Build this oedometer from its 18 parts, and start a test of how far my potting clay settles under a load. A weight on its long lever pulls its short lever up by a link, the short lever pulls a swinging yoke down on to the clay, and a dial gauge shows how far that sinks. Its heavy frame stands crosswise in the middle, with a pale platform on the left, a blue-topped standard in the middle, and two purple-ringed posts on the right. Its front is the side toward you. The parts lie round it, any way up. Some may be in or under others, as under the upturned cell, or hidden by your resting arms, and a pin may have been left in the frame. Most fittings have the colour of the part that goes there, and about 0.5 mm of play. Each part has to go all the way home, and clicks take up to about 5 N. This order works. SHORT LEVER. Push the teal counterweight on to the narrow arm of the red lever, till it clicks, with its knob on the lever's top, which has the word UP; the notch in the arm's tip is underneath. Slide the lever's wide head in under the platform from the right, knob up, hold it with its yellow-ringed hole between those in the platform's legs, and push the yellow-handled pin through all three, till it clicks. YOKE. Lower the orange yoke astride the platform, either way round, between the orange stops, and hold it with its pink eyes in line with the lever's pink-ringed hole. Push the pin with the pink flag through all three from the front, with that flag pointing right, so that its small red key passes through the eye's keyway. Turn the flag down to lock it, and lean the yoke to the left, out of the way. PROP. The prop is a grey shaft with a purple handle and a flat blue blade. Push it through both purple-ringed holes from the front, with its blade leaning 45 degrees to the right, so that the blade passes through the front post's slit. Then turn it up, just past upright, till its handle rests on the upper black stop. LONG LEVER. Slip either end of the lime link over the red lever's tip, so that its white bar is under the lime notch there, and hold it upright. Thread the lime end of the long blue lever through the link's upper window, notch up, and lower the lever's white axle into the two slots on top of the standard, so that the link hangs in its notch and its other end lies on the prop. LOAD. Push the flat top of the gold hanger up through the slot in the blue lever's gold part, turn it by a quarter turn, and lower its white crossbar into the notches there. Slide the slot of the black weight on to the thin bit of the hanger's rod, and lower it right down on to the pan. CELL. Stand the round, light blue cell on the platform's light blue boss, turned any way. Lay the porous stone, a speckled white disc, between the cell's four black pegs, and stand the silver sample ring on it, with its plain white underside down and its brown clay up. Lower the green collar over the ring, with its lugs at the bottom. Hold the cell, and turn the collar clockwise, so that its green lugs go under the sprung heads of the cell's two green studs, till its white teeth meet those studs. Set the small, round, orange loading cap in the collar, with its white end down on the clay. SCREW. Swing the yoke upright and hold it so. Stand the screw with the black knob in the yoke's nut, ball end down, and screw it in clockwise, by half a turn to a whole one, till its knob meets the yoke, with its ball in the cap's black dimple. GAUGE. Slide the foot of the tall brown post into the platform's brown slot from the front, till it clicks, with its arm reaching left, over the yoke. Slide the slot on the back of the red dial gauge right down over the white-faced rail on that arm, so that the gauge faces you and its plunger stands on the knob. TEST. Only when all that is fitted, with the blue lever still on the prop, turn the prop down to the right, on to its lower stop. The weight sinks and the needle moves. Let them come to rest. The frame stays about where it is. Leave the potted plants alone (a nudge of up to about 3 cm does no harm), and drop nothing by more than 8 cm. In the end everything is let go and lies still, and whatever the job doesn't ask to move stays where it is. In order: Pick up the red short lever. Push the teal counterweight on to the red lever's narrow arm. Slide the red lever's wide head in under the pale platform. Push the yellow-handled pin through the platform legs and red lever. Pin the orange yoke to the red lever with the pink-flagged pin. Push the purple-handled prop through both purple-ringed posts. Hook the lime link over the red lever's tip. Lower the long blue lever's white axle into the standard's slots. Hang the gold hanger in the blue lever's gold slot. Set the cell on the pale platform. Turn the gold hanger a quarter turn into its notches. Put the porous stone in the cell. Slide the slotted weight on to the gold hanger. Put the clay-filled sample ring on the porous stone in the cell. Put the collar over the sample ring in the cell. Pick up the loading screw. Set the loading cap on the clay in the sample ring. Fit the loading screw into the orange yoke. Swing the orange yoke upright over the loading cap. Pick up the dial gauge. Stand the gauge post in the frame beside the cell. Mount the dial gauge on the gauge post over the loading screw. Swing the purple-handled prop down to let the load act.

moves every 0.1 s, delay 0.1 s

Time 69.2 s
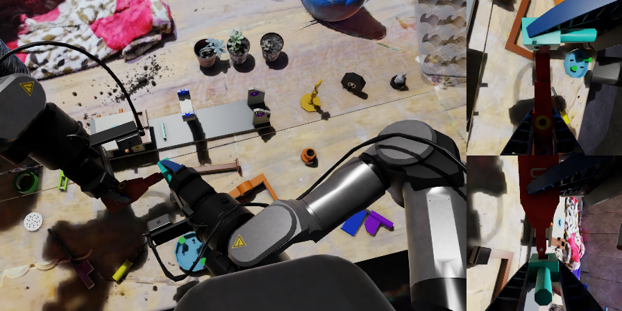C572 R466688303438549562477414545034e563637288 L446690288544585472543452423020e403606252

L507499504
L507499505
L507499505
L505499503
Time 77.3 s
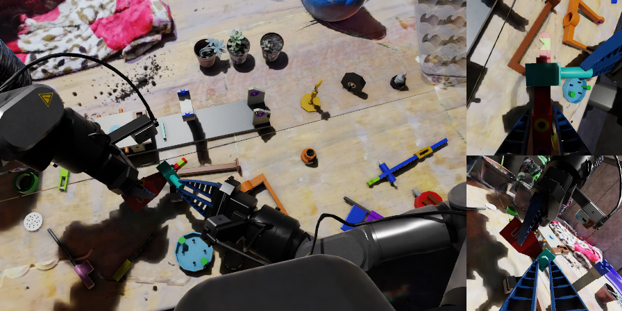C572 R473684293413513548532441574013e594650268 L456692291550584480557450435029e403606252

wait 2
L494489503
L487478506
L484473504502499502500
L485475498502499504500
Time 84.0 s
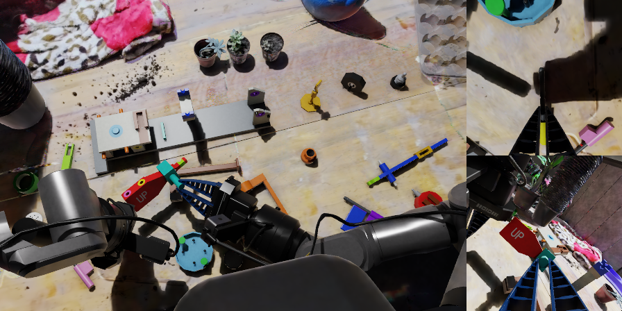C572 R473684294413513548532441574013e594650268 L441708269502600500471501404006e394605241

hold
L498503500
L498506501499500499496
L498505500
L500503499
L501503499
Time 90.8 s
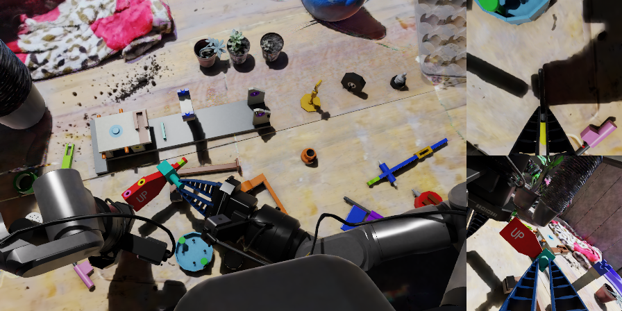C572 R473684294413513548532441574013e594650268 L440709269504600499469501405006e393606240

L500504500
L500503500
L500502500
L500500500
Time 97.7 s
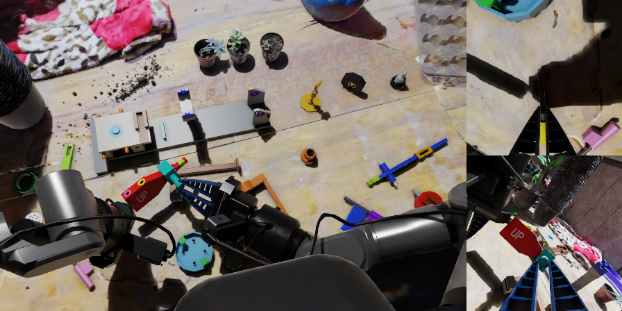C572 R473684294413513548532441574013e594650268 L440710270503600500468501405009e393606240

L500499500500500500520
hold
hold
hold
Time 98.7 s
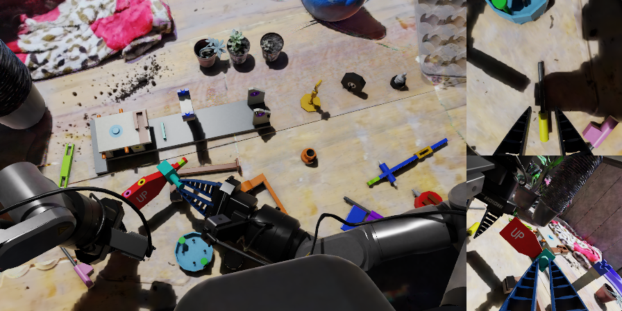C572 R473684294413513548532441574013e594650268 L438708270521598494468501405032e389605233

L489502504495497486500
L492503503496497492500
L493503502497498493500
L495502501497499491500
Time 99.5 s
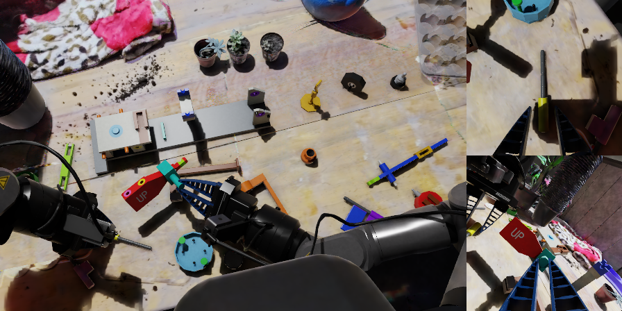C572 R473684294413513548532441574013e594650268 L433709272547587487471501404032e387610229

L501503499499500500468
L500502499500500500468
L500502500500500500482
L500501500500500500488
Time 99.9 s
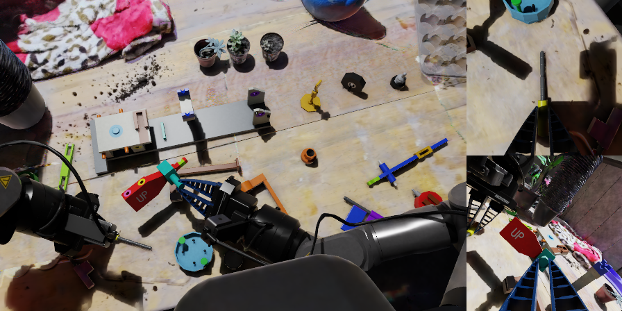C572 R473684294413513548532441574013e594650268 L434710272548587486471501404013e387611230

L500501500500500500488
L500501500500500500488
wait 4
R500499508496500494490 L500486500501501500490
R500498515493501488490 L500471500502502500490
R498491520493500487490 L501471503508510500490
R497491519493500487490 L502479503513518500490
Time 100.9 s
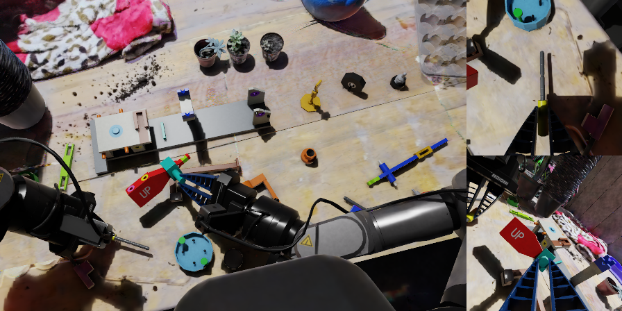C572 R473685297416527547526443578013e592643274 L434703272547587487467503406013e386608227

R498491522493500486490 L502484503516522500490
R498491522493500485490 L502485504517522500490
R498489523493501485490 L503486504517523500490
R499490523493502485490 L503485504517523500490
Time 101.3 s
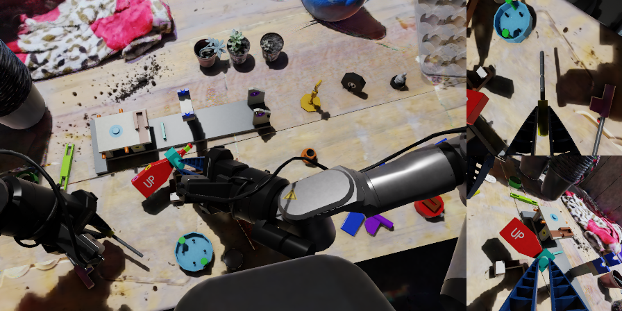C572 R473685305425551542515451586013e585625285 L435697273544590493440523423013e385604223

R498491522492502485490 L502485504517523500490
R497491520492503486490 L502485503517523500490
R497492518491506486490 L502486503517523500490
R498494514490507485490 L502487502517522500490
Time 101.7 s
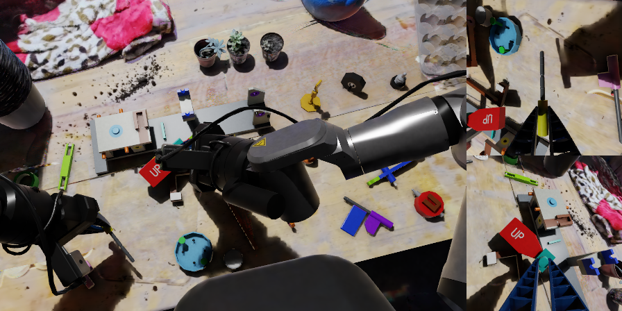C572 R473684311441572536509461592013e573606290 L436691275542591500419538456013e384600218

R499496505490512486490 L503487503517522500490
R500499499490518486490 L503488503517523501490
R498501493491520487490 L503489504517523501490
R495498495494522489490 L504491504516523502490
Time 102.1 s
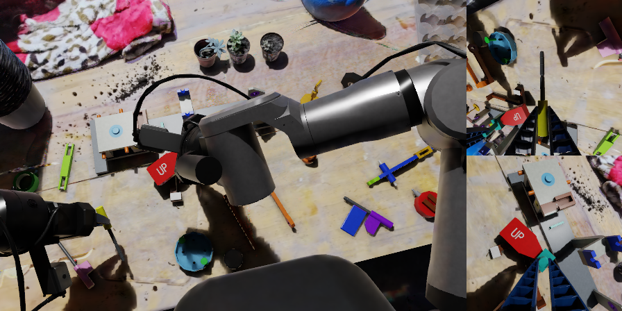C572 R475684311466588532522474594013e557596291 L437686276543590509410543497013e384598212

R494496499496523489490 L505493504516522503490
R493495502498523489490 L506494505517522503490
R491493507501523490490 L507496506516522504490e498504496
R492492508501523489490 L507498508516522505490e498506499
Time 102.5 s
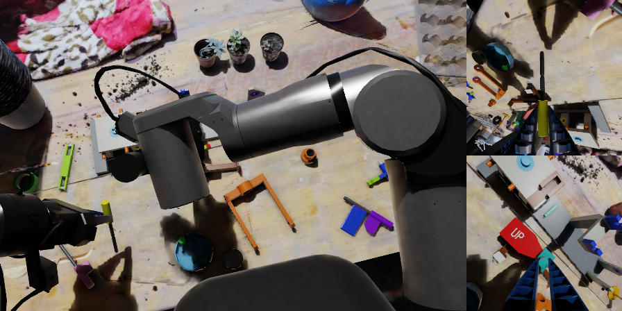C572 R473683311493594534548473584013e538595288 L439683279543589516414535537013e383597210

R492496515501515493490e467515491 L510500508516523505490
R491500521501507498490e482518496 L510501507516523505490
R495504522500503499490 L510500507516523507490
R496503522 L509500507516522508490
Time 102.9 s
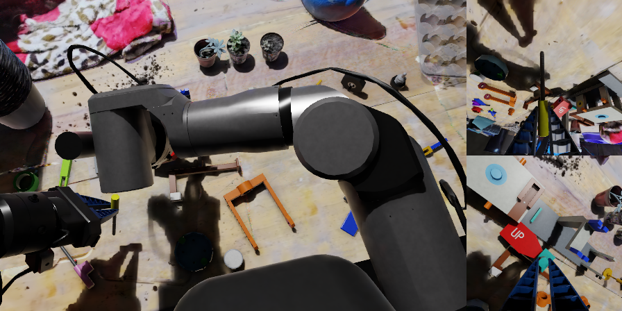C572 R470682317507593536559467574013e525600284 L442683283542588523430515570013e383598210

R496501522 L511500508516522508490
R496501523 L510500508516522508490
R496502522 L509502507515523509490
R496502522 L508504506515522510490
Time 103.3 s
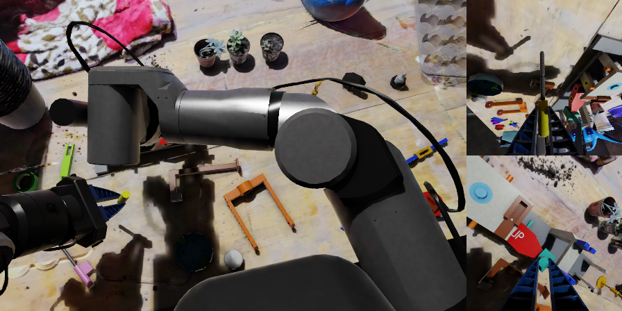C572 R468682326508593536558466574013e522603283 L446683287539587531456488589013e383600211

R498501513 L508506505515522511490
R500501504 L507508503514522512490
L506510502514522512490
L505512502514521512490
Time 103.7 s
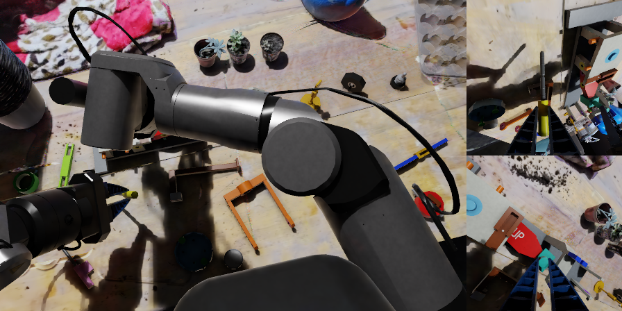C572 R467683330508593536559466573013e519605281 L448686289535586538491463592013e383602214

L505514501513521513490
L505514500513521514490
L504514500513521514490
L504515500513521513490
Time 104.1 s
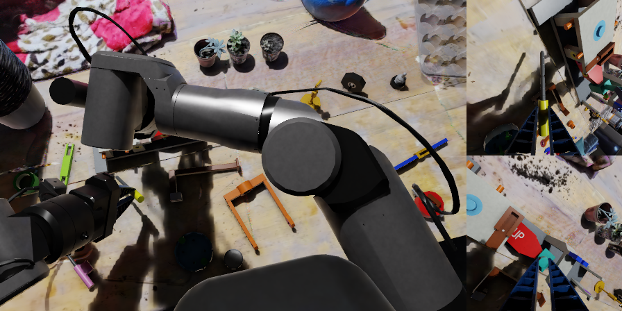C572 R467683330508593536559466573013e519605281 L449691291530584546527447580013e383606216

L504514500513521513490
L504514499513521514490
L505513499512519512490
L504513499510517511490
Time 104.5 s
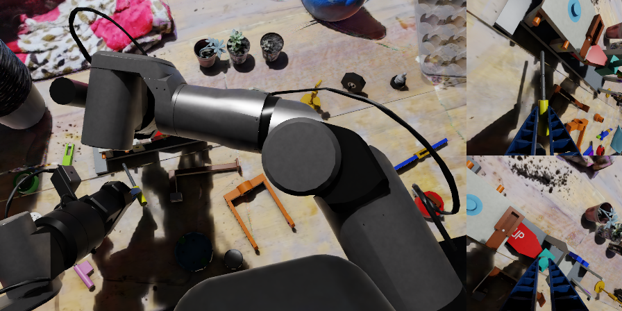C572 R467683330508593536559466573013e519605281 L450696292528580553560442555013e383610217

L503511499509515509490e502501507
L502509500508513508490e502498507
L501507501507511508490
L502505502506509506490
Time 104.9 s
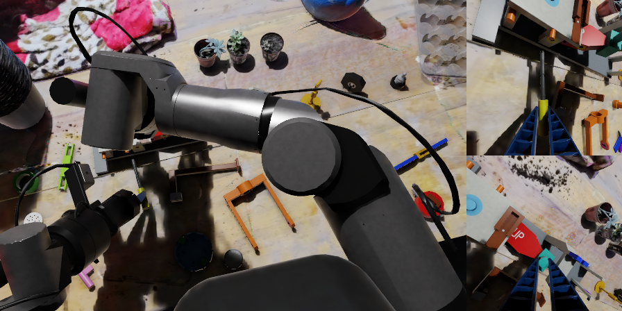C572 R467683330508593536559467573013e519605281 L451700292529577557577446533013e383611219

L501506501505508506490
L500507501505508506490e502498507
L501503501503505503490
hold
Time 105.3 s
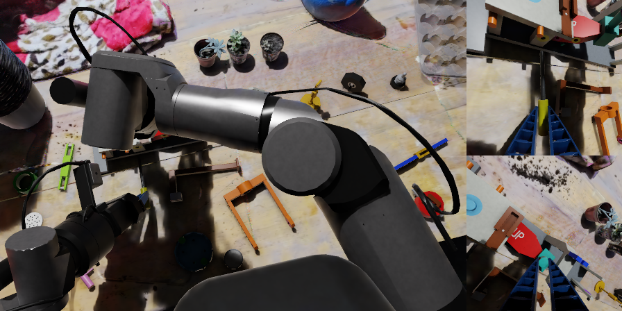C572 R467683330508593536559467573013e519605281 L452702292530575559584450520013e384612221

hold
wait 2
R498500499500501502490
R496501498500501504490
R495501497
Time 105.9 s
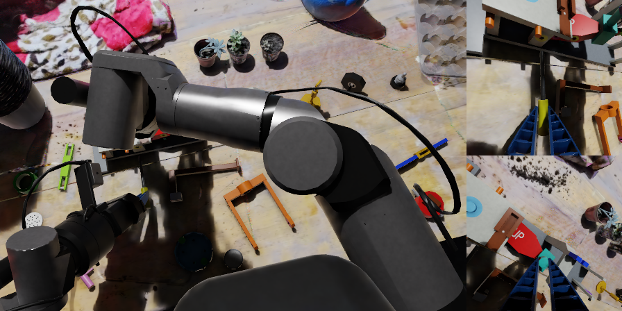C572 R467683330506593536561468573013e519605282 L452702292530575559585450520013e384611221

R496501498
R497500497
R498500495
R498500498500495500490
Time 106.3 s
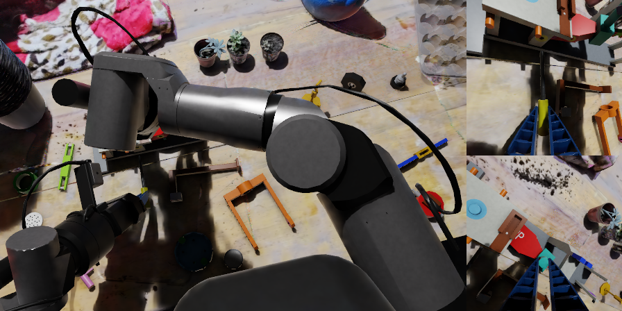C572 R466683330505593536561469573013e520605282 L452702292530575559585450520013e384611221

R497499503500491500490
R497499505500490500490
R496500504500490500490
R497500502500494500490
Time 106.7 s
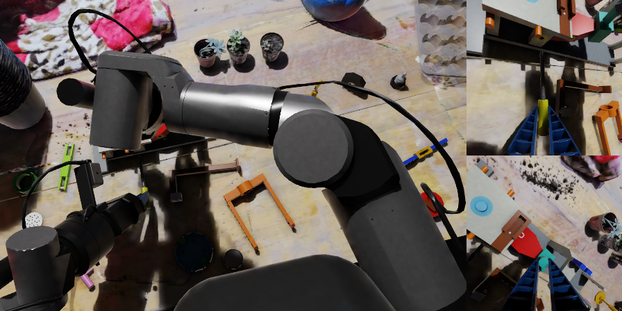C572 R465683331501593536552469579013e522605283 L452702292530575559585450520013e384611221

hold
hold
hold
R498502500499500503490
R496503500499500506490
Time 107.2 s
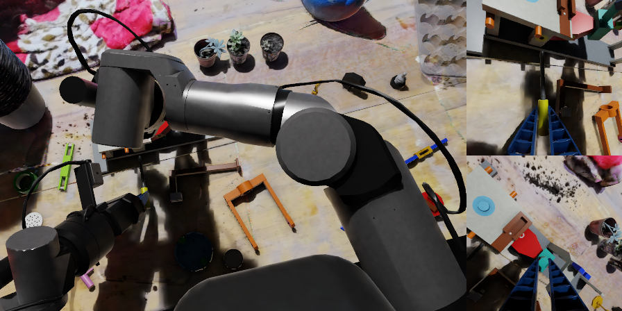C572 R464683331499593536550469581013e523605284 L452702292530575559585450520013e384611221

R497504500499500508490
R497504500498500509490
R498505500498500509490
R498505499498500509490
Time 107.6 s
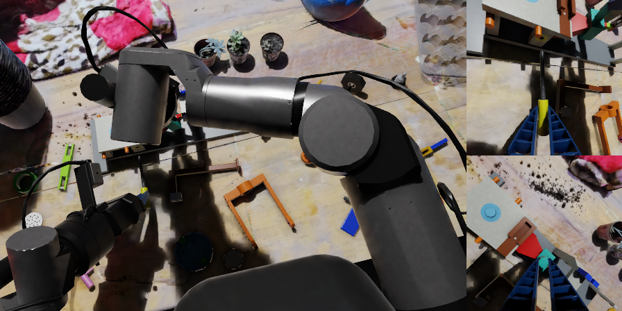C572 R463685331488593534553477581013e529605287 L452702292530575559585450520013e384611221

R497504499498500509490
R497504499498500509490
R496505499499500509490
R496505499499500508490
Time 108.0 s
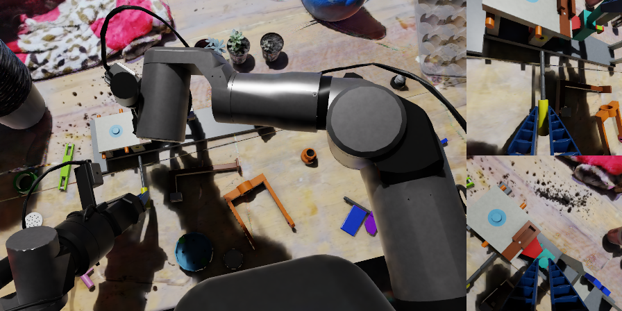C572 R461687331476592531556487582013e537607290 L452702292530575559585450520013e384611221

R497503499499500505490
R497503499499500505490
R495503499499500506490
R496503499498500506490
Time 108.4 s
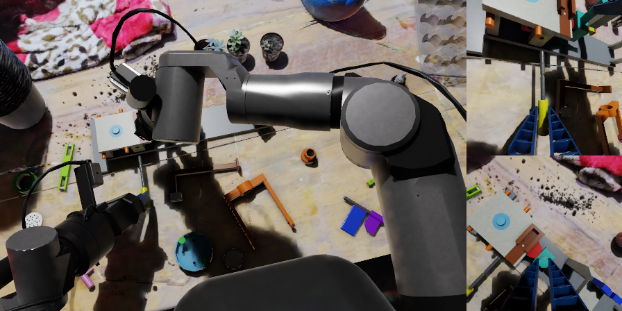C572 R460689330469590530557492582013e541608291 L452702292530575559585450520013e384611221

R495503499499500506490e509511502
R494503499499500506490
R494503499498500506490
R497501499499500503490
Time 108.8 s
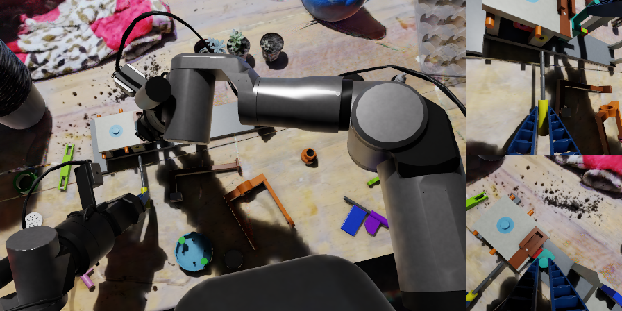C572 R458690330462588528557499582013e544612292 L452702292530575559585450520013e384611221

hold
hold
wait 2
L499501503501500501490
L498501505
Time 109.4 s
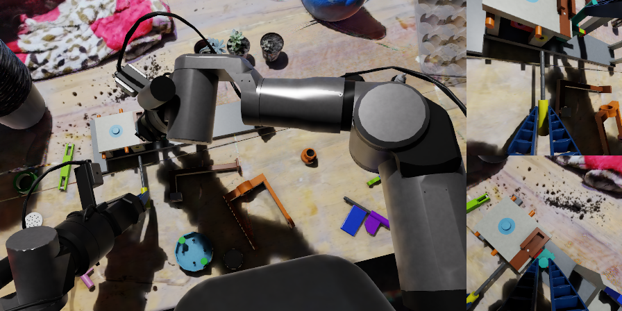C572 R458690330460587528557500582013e545613292 L452702293530575559585450520013e384612221

L499501505502500500490
L500500506
L500501506501501500490e503494509
L500500506502501501490e504493510
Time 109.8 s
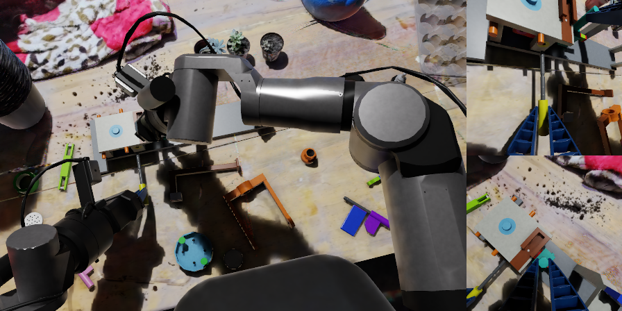C572 R458690330460587528557500582013e545612292 L451702295529574561585450519013e384612222

L500500503
hold
hold
hold
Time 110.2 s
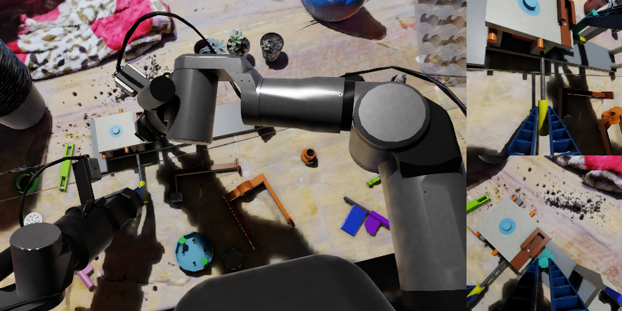C572 R457690330460587528557500582013e545612292 L450702296529573562585451518013e385610224

hold
L501500503
L501500505499500500490
L500500507
L500499507
L499500507
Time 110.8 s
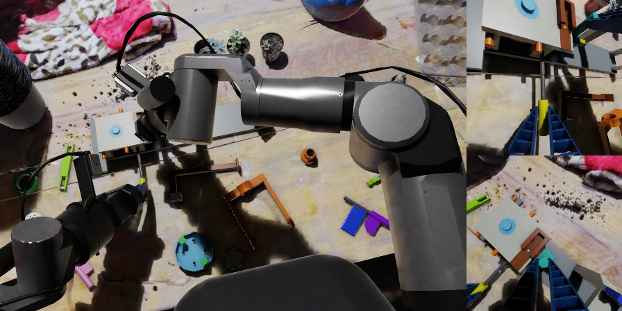C572 R457690330460587528557500582013e545612292 L451702298529573561585451518013e385610225

L499500507
L500500504
L500500504
L500500505
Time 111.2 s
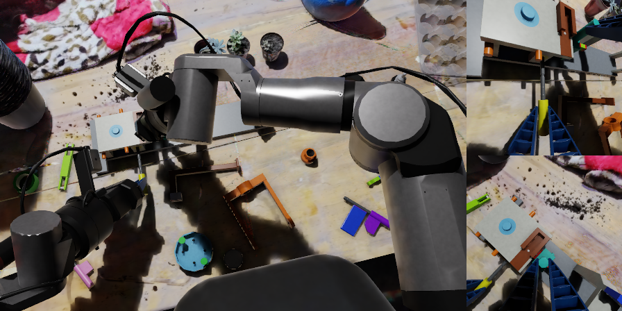C572 R457690330460587528557500582013e545612292 L450702300529573561585451518013e386610227

L499500505e503495506
L500500505e503495506
L499499504
L500499502
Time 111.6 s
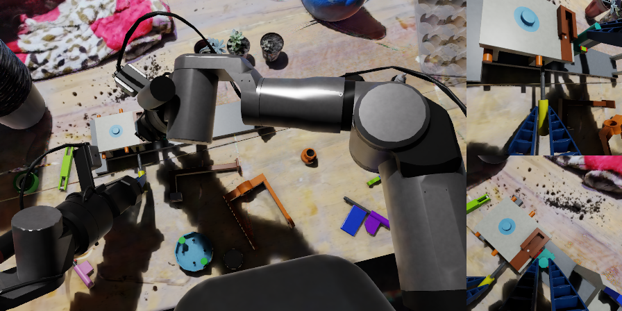C572 R458690330460587528557500582013e545612292 L450703302529574561585451518013e386609228

hold
hold
L499499504
L499499507
L499499507
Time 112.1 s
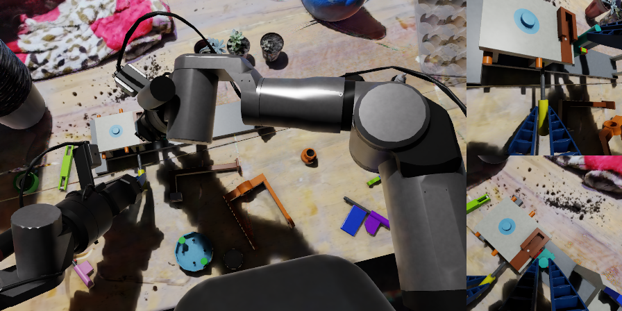C572 R458690330460587528557500582013e545612292 L450703303529574561585451518013e387608229

L499499507
L499499507
L499499507
L499499507
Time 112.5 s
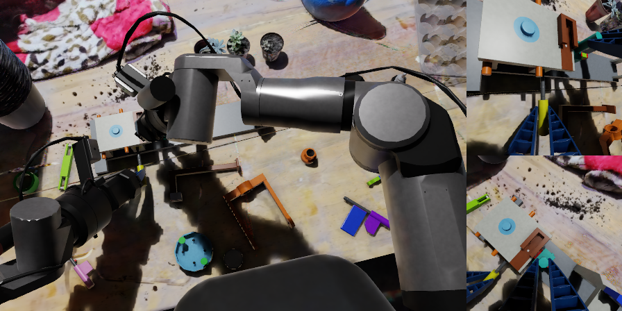C572 R458690330460587528557500582013e545612292 L449703305529574561585451518013e387608230

L498499508
L499500507500500499490
L499499507
L499499507e505493508
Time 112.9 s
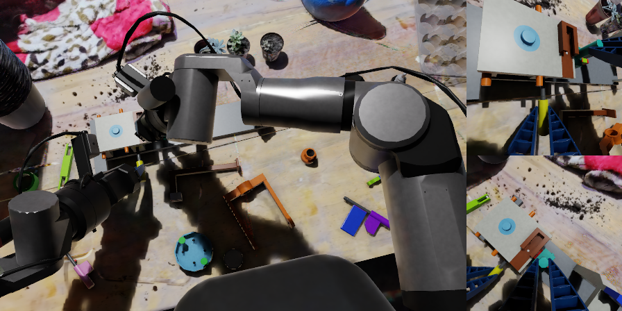C572 R458690330460587528557500582013e545612292 L448702308530573561585450519013e388608232

L499499506e505493508
L498500507
L498500508
L499499506
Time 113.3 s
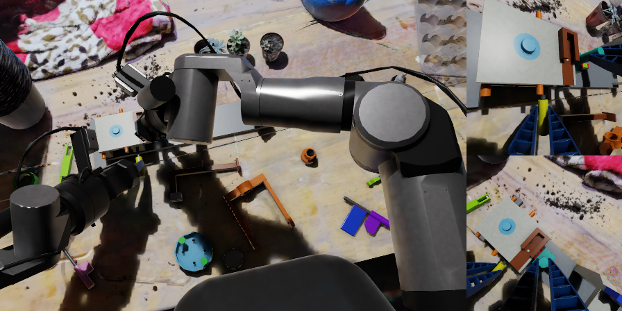C572 R458690330460587528557500582013e545612292 L448702310530573561585450518013e389606234

L499499505
L499499506
L499500507
L498500508
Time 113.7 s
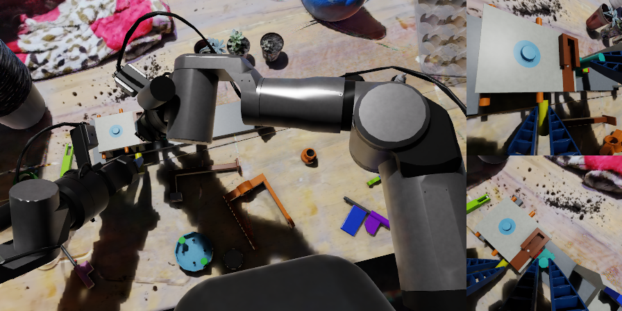C572 R458690330460587528557500582013e545612292 L448702312530573561585450519013e390606235

L499499505
L500500500
L500500500
hold
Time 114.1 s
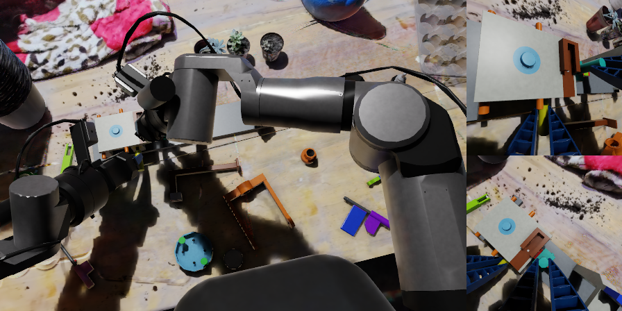C572 R458690330460587528557500582013e545612292 L447702313530573561585450518013e391606236

hold
L499500503499500500490
L499500506
L499500506499501500490
L500500500500500500490
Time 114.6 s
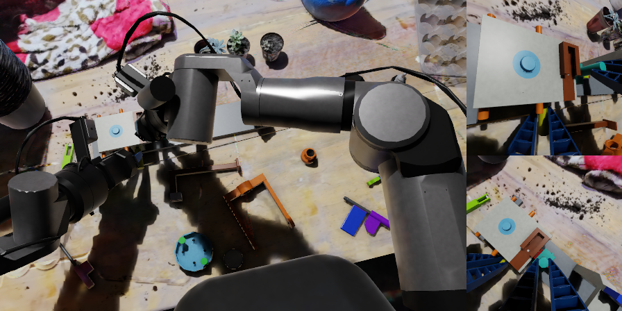C572 R458690330460587528557500582013e545612292 L447702315530574560585450519013e391605237

L500500500
hold
hold
hold
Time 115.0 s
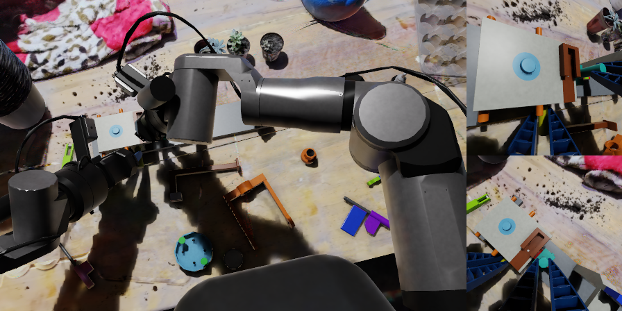C572 R458690330460587528557500582013e545612292 L447702315530574561585450519013e391605237

L500500501499501500490
L500500502
L500500503
L500501503499501500490
hold
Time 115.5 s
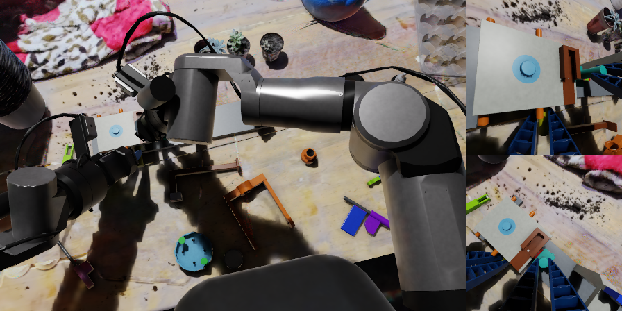C572 R458690330460587528557500582013e545612292 L447702316530574559585450519013e392604238

hold
hold
hold
R500500500501500500514 L500500501500500500514
R500500500501500500513 L500500501500500500511
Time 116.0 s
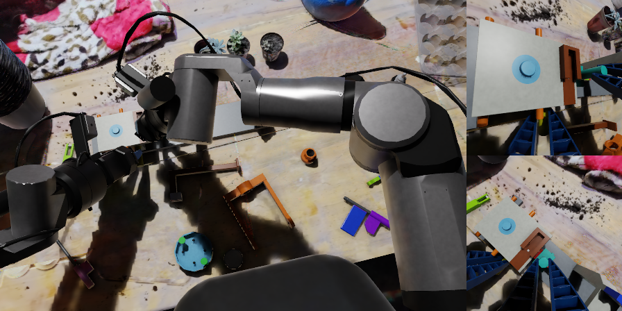C572 R457690330460587528557500582014e545612292 L447702316531575559585450519014e392604239

R501501500500499499511 L500500501500500500509
R503503501
R503502501
R502502500
